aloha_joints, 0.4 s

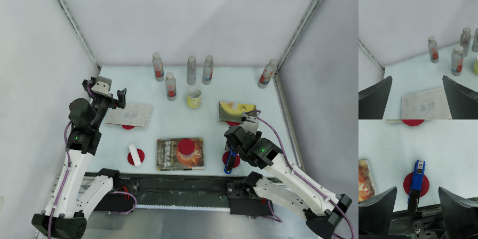R joints 44 44 45 -63 34 46, 167 -246 158, 68 -13 -72, -18 -98 1, 73. L joints -7 44 49 -4 5 14, 307 270 363, 98 -19 4, -18 -96 -23, 87. Camera -175 -24 950, 50 5 -86, 4 -100 -3
[-0.118, 0.763, 0.860, -0.070, 0.085, 0.244, 1.00, 0.772, 0.776, 0.790, -1.099, 0.598, 0.804, 0.83]

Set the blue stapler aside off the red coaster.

[-0.118, 0.763, 0.860, -0.070, 0.085, 0.244, 1.00, 0.765, 0.848, 0.742, -1.158, 0.484, 0.972, 0.82]
